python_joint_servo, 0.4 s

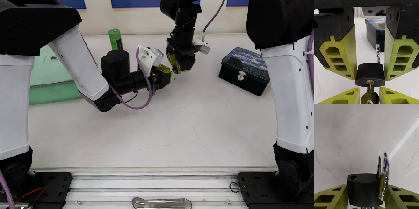R joints 30 126 111 -76 -6 92, 358 -77 95, -8 9 -99, -88 -48 3, 31. L joints -39 120 40 74 19 3, 341 -47 95, 51 -85 -13, -86 -52 -1, 16. Camera -150 -21 477, 67 2 -74, 1 -100 -3
right.servo_j([0.522, 2.198, 1.945, -1.333, -0.107, 1.604])
right.gripper.move(0.031)
left.servo_j([-0.684, 2.098, 0.695, 1.286, 0.339, 0.054])
left.gripper.move(0.016)

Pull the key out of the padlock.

right.servo_j([0.548, 2.197, 1.948, -1.329, -0.202, 1.602])
right.gripper.move(0.000)
left.servo_j([-0.684, 2.091, 0.728, 1.245, 0.369, 0.076])
left.gripper.move(0.000)
